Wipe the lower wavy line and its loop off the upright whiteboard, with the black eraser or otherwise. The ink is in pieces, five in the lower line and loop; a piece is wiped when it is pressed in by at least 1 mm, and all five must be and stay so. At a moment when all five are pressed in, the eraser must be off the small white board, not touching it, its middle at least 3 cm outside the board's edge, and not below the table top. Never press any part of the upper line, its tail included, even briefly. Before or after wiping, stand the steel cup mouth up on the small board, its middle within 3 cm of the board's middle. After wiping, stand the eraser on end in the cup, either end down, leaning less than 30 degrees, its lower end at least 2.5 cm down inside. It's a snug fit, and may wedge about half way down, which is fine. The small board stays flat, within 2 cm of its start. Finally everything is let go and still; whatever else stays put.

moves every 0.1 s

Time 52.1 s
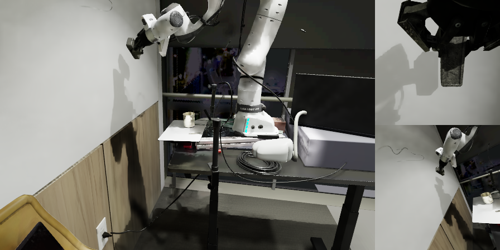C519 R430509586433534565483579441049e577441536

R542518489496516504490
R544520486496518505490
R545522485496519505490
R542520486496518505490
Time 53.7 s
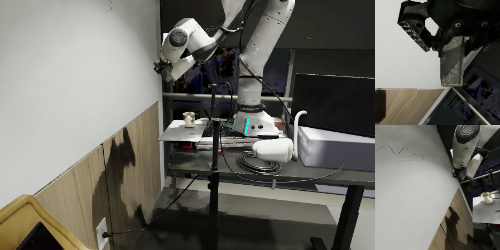C519 R470533566475542588431556454049e587443527

R533531481494518501490
R535532481494519502490
R533531482494518501490
R533533481494518501490
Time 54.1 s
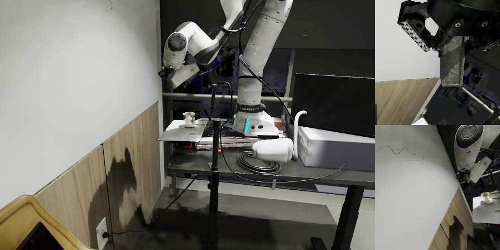C519 R479541562487546588421549463049e584443527

R534535480494518501490
R533534481494518501490
R531536483494516500490
R528535486495515499490
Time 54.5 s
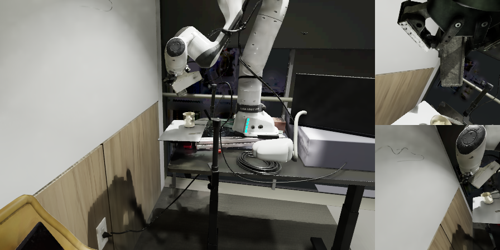C519 R487550558497551586414543472049e580443528

R526533489496513499490
R523529490496511498490
R520524491497509498490
R517520492497508497490
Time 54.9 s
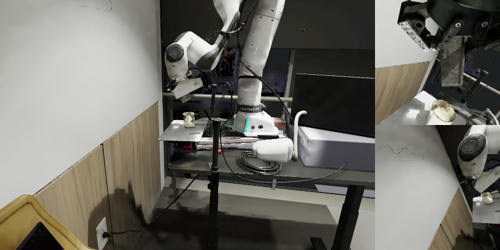C519 R491557557503553585411540478049e576442528

R515518492498507497490
R514516493498507497490
R514516493498506497490
R514515493498506497490
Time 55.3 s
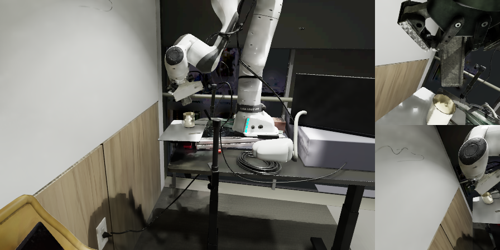C519 R493560556505554584410539481049e573442529

R514515493498506497490
R513514494498505496490
R511512494498505496490
R510509494498504496490
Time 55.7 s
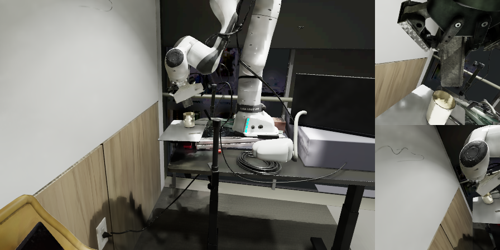C519 R494562556507555584409538482049e572442529

R509508494498504496490
R508506495498503496490
R508506495498503496490
R506505496499502496490
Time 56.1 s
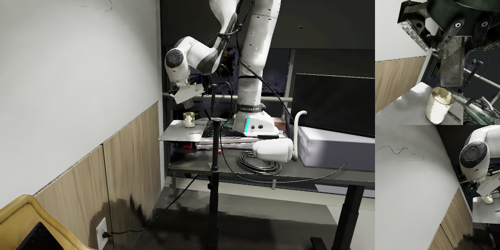C519 R496563555509556583409539483049e571442529

R504502498499502497490
hold
R499498499
R498498499
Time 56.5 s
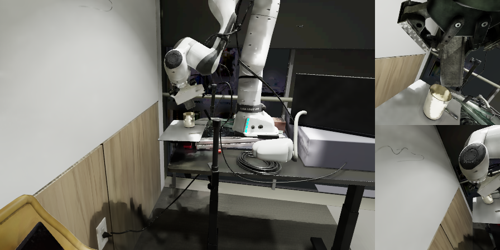C519 R497564555511556582410541485049e570442529

R498498499
hold
hold
hold
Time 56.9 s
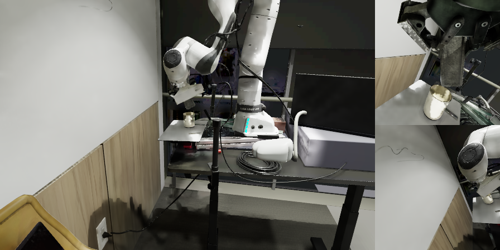C519 R496564555511556582410541485049e569442529

hold
R500503500
R499506500
R499507500
R498509501
R497510501
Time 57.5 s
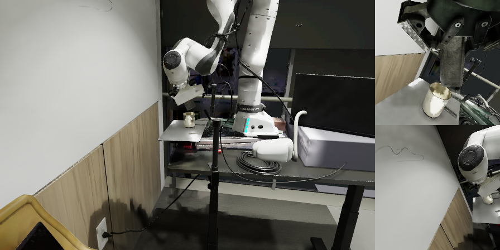C519 R497565555513556582411543485049e568442530

R496510501
R495511501
R494511501501499503490
R493510502501498503490
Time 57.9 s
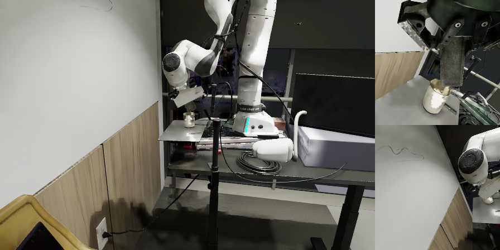C519 R498568554514556581411544485049e565443530

R492511502501498503490
R492511502501498504490
R492511501501498504490
R489511501501498505490
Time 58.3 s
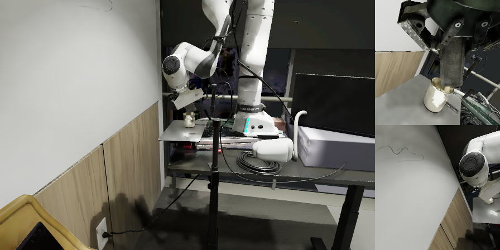C519 R497570555514556582411544485049e562443531

R487510500500498505490
R487509500500498505490
R489509500499498509490
R490510500499498512490
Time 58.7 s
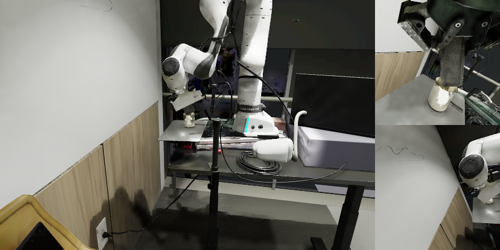C519 R495571554512557582410541485049e560443532

R495509502498498515490
R501509504498498516490
R504506506499498515490
R506503507500497515490
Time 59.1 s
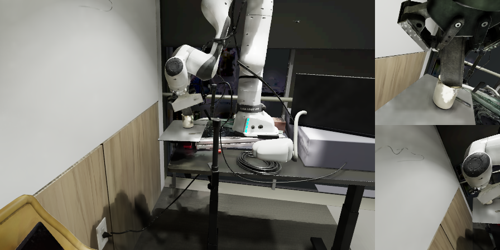C519 R495573554507559580406531486049e562443531

R507504507499497516490
R507505506499497515490
R507505506499497515490
R507505505499496514490
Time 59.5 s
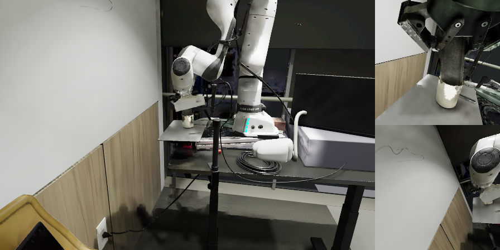C519 R497575554502561579403520486049e567442530

R506504505499496513490
R506505504499496513490
R506506502500497514490
R505505501500497512490
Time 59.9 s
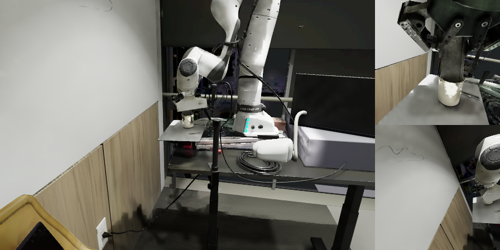C519 R498577554496561579402511486049e570442529

R503505498500496509490
R500504496500496507490
R499503495499496506490
R498504493499496505490
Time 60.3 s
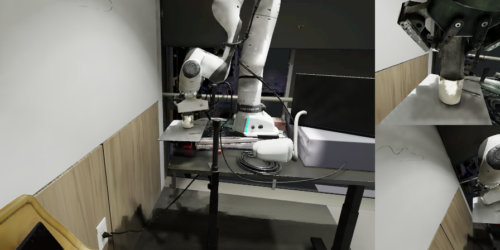C519 R499577553494561579401508486049e571442528

R497504492499497505490
R497504492500497505490
R496505491500497504490
R496506490500497503490
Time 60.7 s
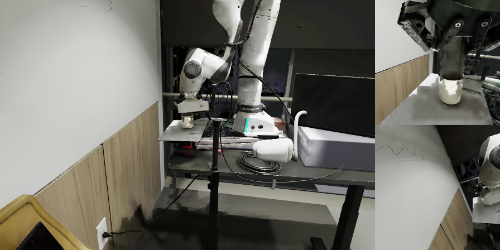C519 R498578552492561579401507485049e571442528

R495505490500498503490
R495506490500498503490
R495507490500498503490
R496507492500498503490
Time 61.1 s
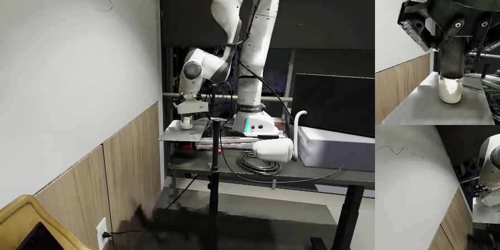C519 R497579550491562578401506485049e568442528

R497509494500498502490
R497511496
R498511497501498502490
R498513497
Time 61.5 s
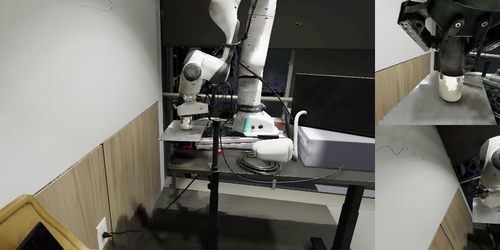C519 R497580549491561579401506484049e565443529

R498514497
R499514498
R499512498
R499510498
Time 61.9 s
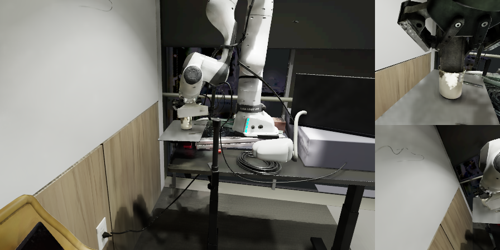C519 R497582549491560579402506484049e562443530

R499508498
R499507498
R499506498
R500505499
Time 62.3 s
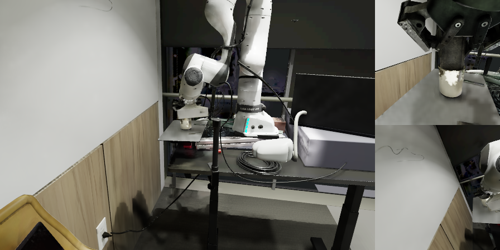C519 R497583549490560579402505483049e560443531

R500504499
R500503499
R500502499
hold
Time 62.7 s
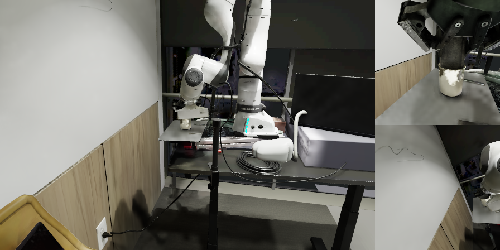C519 R497583549489560579402505483049e559443531

hold
R500501499499500500521
R500501499499500500521
R500501499499500500521
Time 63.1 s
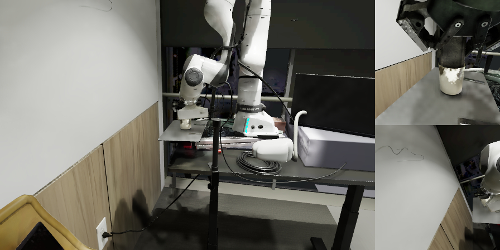C519 R497584548489561578402504483059e559443531

R501499501500500500515
R500496502501500500507
R500496502
R500495502
R500496502
R500496502
R500496502
R500496502
R500496502
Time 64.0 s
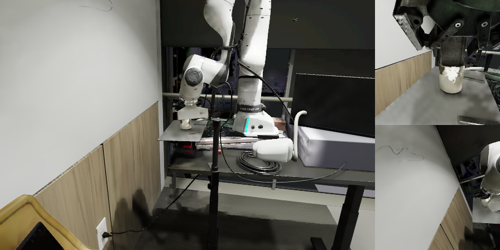C519 R497584548489562578402504483070e559443531

R502486492501500500518
R504478482501500500518
R505465471501500500515
R505455464501499500507
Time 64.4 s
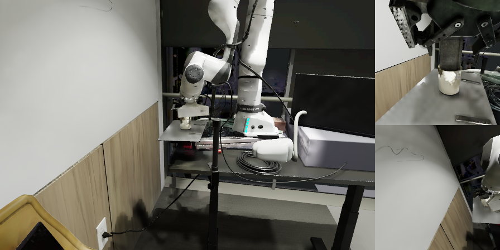C519 R498579543490561579401504484088e565443529

R504454466
R503457471
R503471482
R503484491
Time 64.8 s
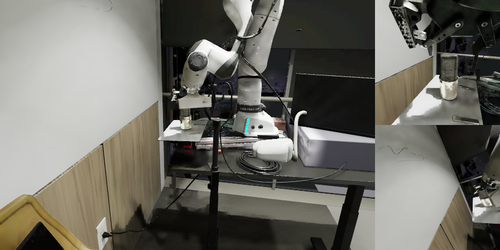C519 R498568535487560579402502482088e579443526

R503494496
R504500498499501497500
R504502498499501497500
R504502498499501497500
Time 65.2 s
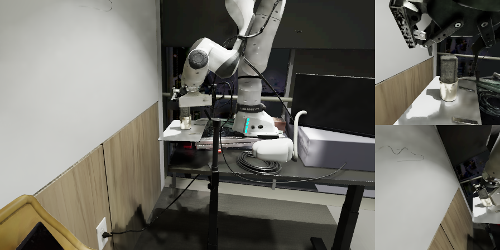C519 R498567535487560579402503482088e581443526

R503501498
R501501499
hold
hold
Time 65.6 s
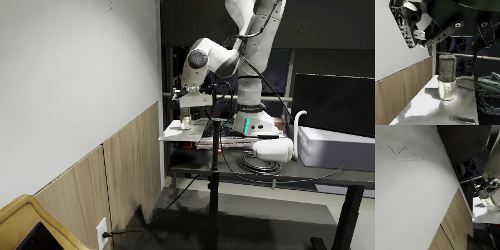C519 R499567535488561579402504482088e581443526

hold
hold
hold
hold
hold
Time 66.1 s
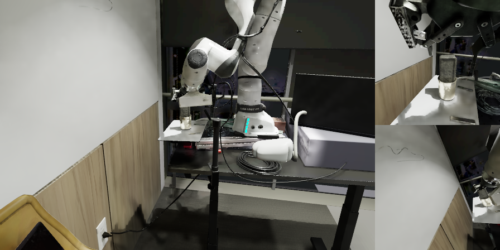C519 R499567535489561579402504483087e581443526

hold
hold
hold
hold
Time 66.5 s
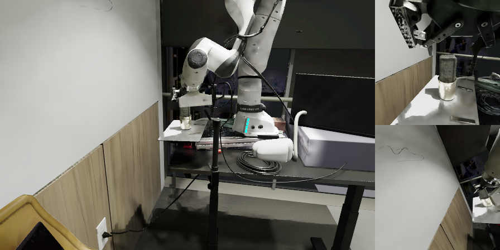C519 R499567535489561579402504483087e581443526

hold
hold
hold
hold
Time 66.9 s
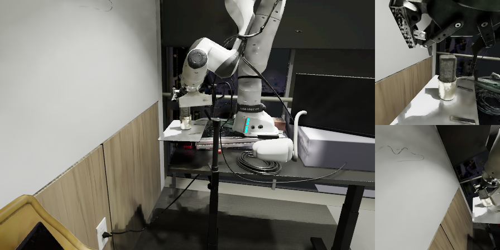C519 R499567535489561579402504483087e581443526

done
